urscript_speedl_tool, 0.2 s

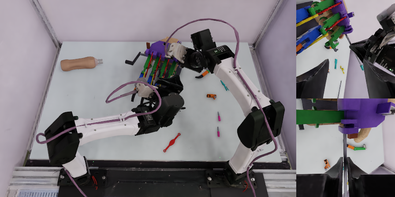R 173 729 595, -30 78 56, 30 -48 83, 5. L 79 695 479, 3 17 99, 43 -89 14, 62. Camera 958, -1 86 51, 100 1 0

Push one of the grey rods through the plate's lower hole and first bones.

speedl(in_tool([-0.028, -0.001, -0.005, -0.03, 0.07, -0.03]), a=5) # right
rq_move(255) # right
speedl(in_tool([0.000, 0.000, 0.000, 0.00, 0.00, 0.00]), a=5) # left
rq_move(70) # left
